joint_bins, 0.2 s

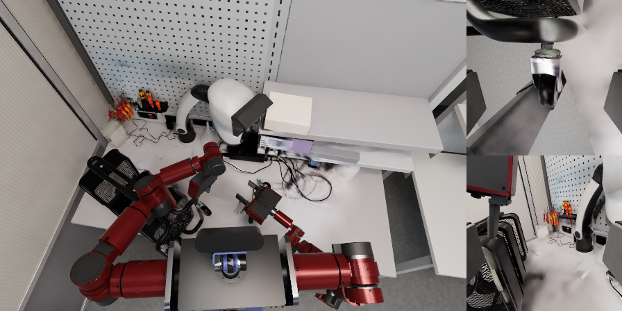R joints 98 -85 35 110 -19 -20 -143, 356 -73 426, 66 75 3, 74 -65 -17, 78. L joints -163 -115 161 -54 -75 118 -131, 341 121 425, -27 23 -93, 75 -55 -36, 78. Camera -95 -1 1496, 51 -2 -86, -4 -100 0

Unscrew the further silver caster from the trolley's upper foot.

166 134 93 122 148 124 140 254 128 128 128 128 128 128 128 254
